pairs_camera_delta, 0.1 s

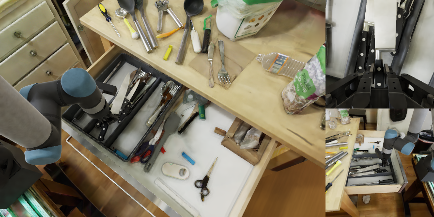R -217 45 805, 2 40 91, 96 26 -13, 16. Camera 833, 0 -45 -89

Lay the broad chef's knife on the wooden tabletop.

position x=+1 y=-3 z=-4 rotation rx=+0.1 ry=-0.2 rz=-0.5 grip=-16
